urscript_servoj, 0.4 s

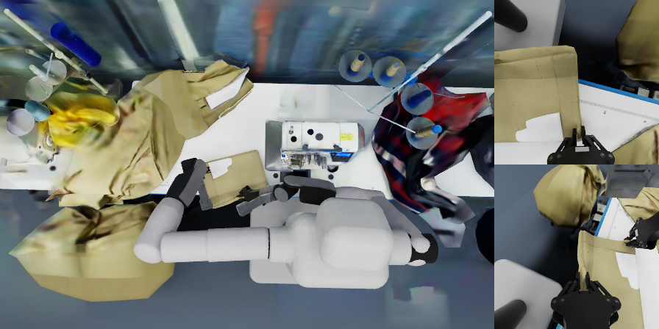R joints 27 0 -83 -91 -15 39 39, 147 287 49, -7 67 -74, 88 39 26, 10. L joints -78 94 117 -104 61 -37 -31, 254 457 24, 12 4 -99, -30 95 0, 9. Camera 79 250 1416, 15 1 -99, 3 -100 0
servoj([0.4711, -0.0083, -1.4485, -1.5932, -0.2596, 0.6828, 0.6771]) # right
rq_move(220) # right
servoj([-1.3545, 1.6356, 2.0362, -1.8200, 1.0663, -0.6490, -0.5436]) # left
rq_move(221) # left

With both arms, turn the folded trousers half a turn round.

servoj([0.4713, -0.0058, -1.4504, -1.5935, -0.2586, 0.6834, 0.6755]) # right
rq_move(255) # right
servoj([-1.3579, 1.6338, 2.0333, -1.8217, 1.0640, -0.6508, -0.5431]) # left
rq_move(255) # left
